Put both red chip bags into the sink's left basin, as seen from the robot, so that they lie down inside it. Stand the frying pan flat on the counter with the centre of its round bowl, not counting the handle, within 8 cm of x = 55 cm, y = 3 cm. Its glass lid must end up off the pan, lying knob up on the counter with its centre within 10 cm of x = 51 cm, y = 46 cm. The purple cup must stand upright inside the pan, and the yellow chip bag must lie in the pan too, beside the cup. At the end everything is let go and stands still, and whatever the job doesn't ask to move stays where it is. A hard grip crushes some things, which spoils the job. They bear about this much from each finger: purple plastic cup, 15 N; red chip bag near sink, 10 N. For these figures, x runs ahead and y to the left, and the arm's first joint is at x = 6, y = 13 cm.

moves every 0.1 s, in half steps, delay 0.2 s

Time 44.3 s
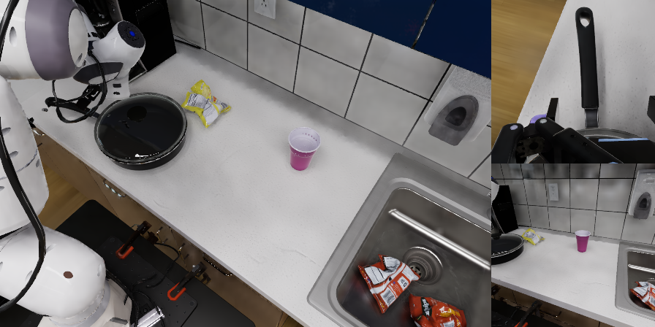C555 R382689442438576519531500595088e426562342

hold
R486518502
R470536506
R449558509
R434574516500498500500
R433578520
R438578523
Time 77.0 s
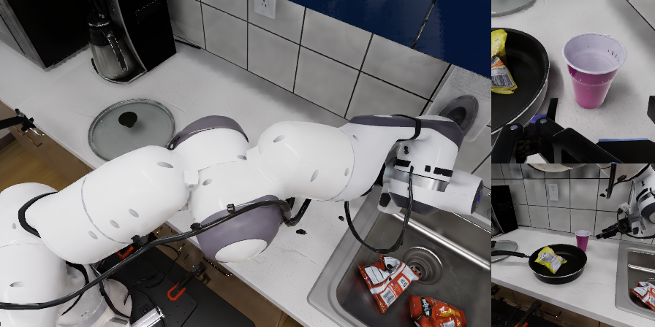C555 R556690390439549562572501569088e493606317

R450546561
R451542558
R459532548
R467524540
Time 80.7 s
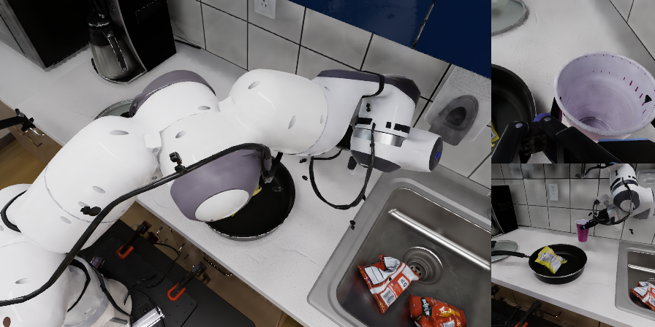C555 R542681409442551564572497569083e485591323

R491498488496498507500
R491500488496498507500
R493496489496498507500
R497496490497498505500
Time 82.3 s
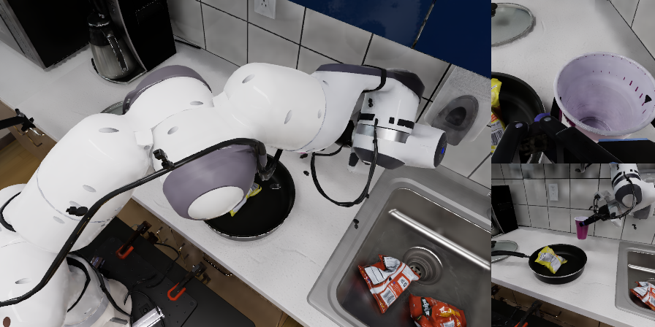C555 R540678407440550562572500569083e483589323

hold
hold
hold
hold
hold
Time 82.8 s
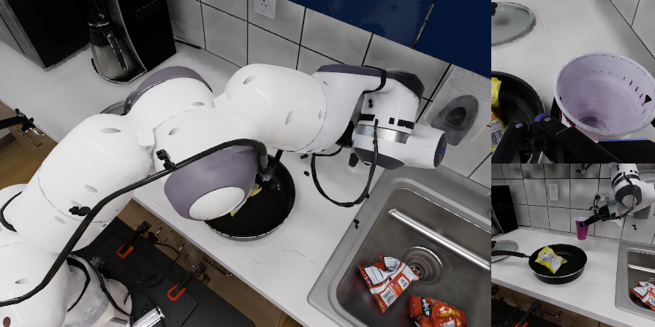C555 R540678408440550562572500570083e483589323

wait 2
R487502481
R475504461
R451506426
R429506395
R410500371
R397494360
R389492356
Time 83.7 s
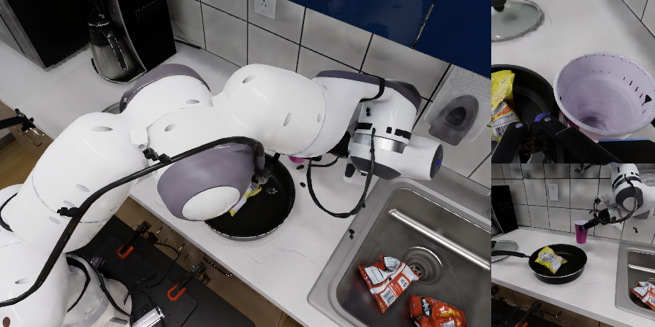C555 R536682399439550561571502570083e482586321

R384492359503502497500
R388498368503502495500
R393504379505502495500
R415524413504502493500
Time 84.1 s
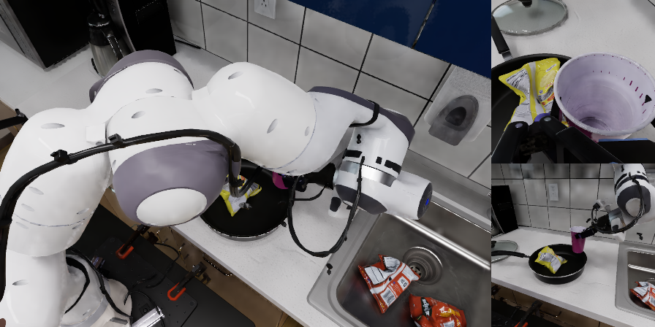C555 R525683379438549561571503570083e476576314

R437542442504504493500
R459560470502502491500
R474570486502502491500
R484566496502502491500
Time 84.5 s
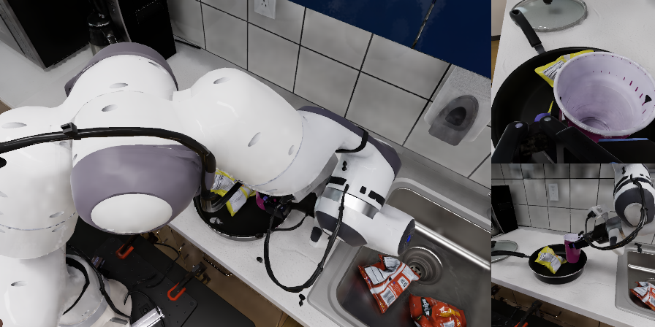C555 R515686366438548562572503570083e472571310

R492560500502502493500
R495552503502502493500
R498546507502502493500
R500544508504502493500
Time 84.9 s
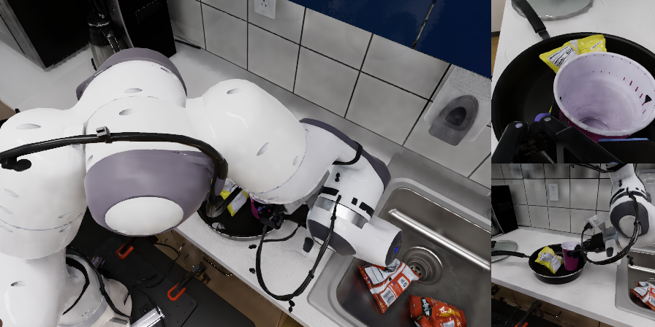C555 R512695364438549561571504570083e474573311

R503542510504502493500
R505534511504504493500
R507524513504504493500
R507514513504504493505
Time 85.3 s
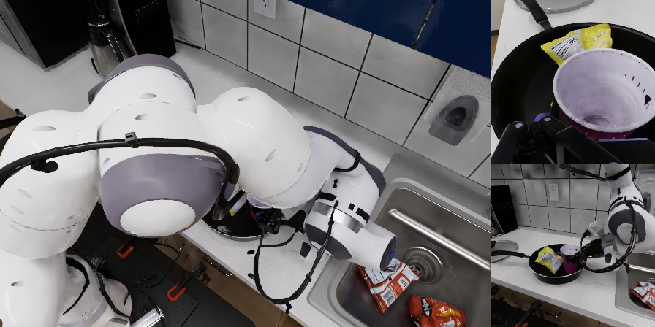C555 R511700363437549561571504570083e476575312

R508510514504504491505
R508508514504504491500
R506508513504504493500
R501504512505504495500
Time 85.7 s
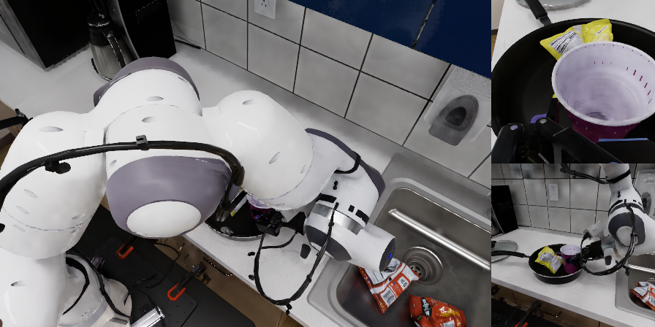C555 R512702363437549560571504571088e477576312

R498504507
R496504501
R496502499
R496500499
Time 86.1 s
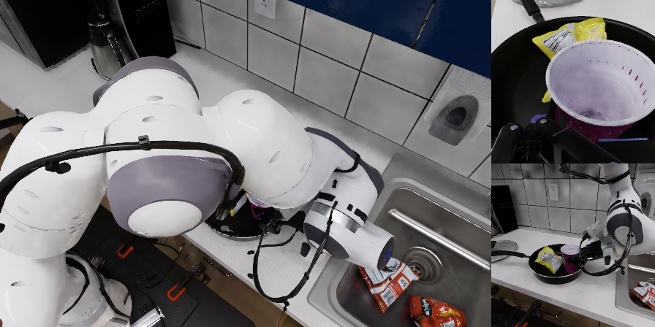C555 R513702365439550562572500570088e477576312

R498498499
R499496498
R499496498
R499496498
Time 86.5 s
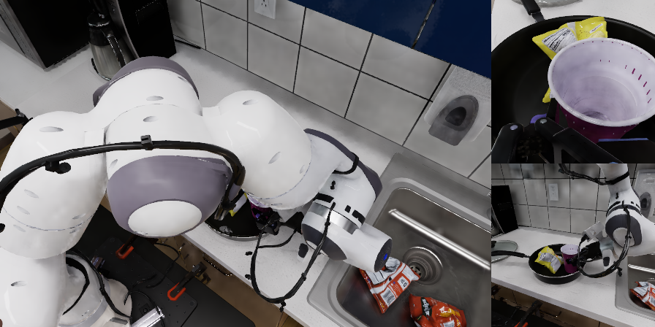C555 R512703365440550563572500569088e477576312

R499496498
R499496498
R499496498
R512492484
R528490472
R539484459
R548478448
R552454439
R553434434499492502500
R556412429497492505500
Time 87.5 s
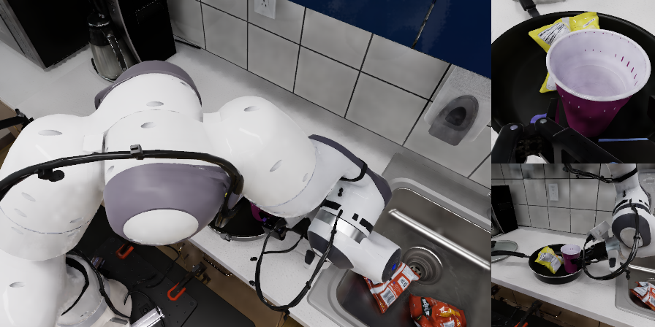C555 R518701361443550565574498567088e478576309

R555396427495492505500
R547404436495492505500
R537418445493492506500
R519450462494492508500
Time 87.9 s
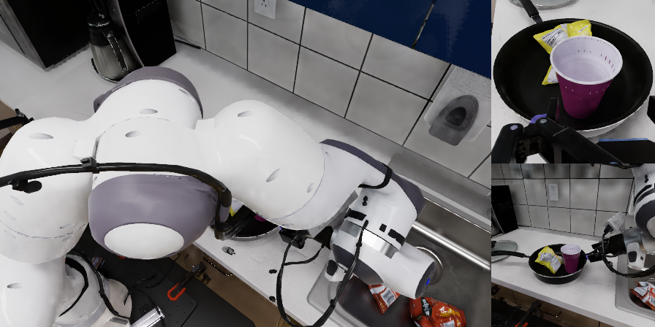C555 R527689352443550566574496567088e477574306

R505478474492492508500
R495496483492492510500
R492502486492492510500
R492502486492492510500
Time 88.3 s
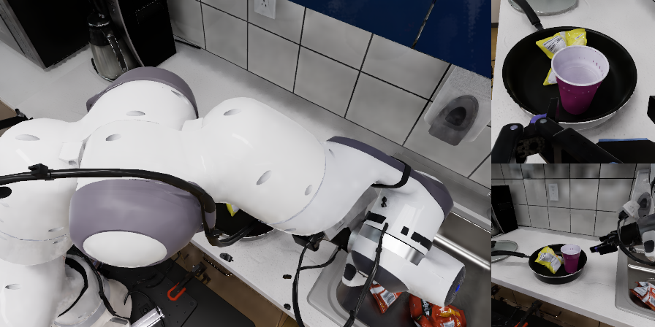C555 R531681348444550566574495567088e475573303

R494502487492494508500
R499502490494494508500
R502504493495496505500
R503504495
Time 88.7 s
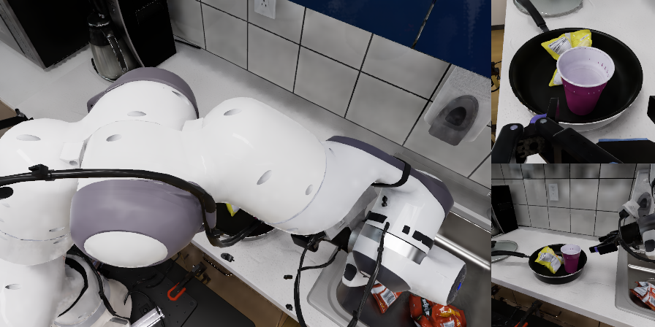C555 R530681347442550564573498568088e476573303

R502506499
hold
hold
hold
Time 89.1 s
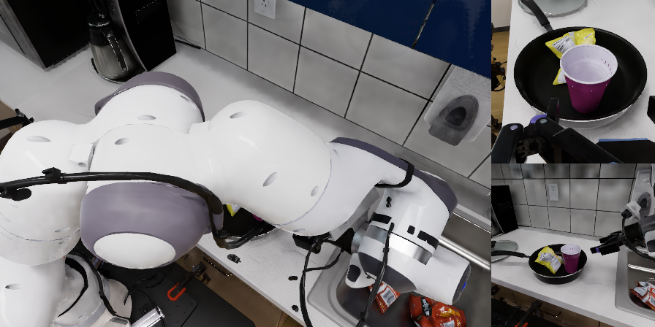C555 R530681346440550562572501569088e477574304

R498496501
R498496501
R498496499
R498496501
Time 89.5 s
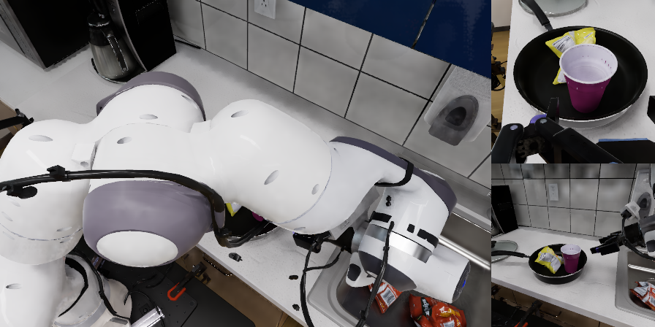C555 R530681346439550562572501570088e477575304

R498496501
R498496501
R498496501
R498496501
R498496501
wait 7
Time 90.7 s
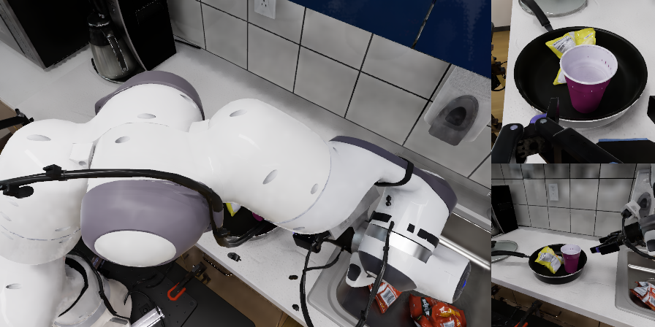C555 R530681346439550562572501570088e477574304

done
